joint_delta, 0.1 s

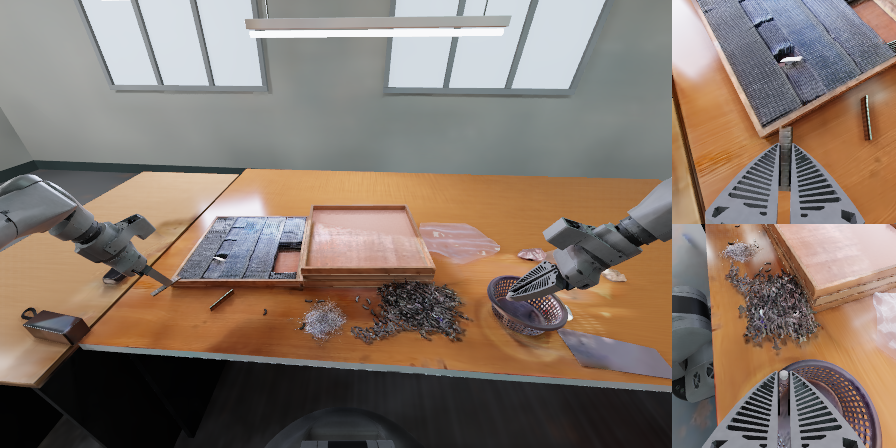R joints 51 -75 -155 -73 51 8 59, 350 -422 120, 18 47 -86, 93 -36 0, 12. L joints 18 64 51 -59 -21 41 -61, 452 517 68, 33 -20 -92, -52 -85 0, 12. Base. Camera -117 25 630, 84 0 -54, 0 -100 0

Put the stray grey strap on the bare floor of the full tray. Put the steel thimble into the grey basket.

R500500500500500500500493 L500500500500500500500493 B505492503
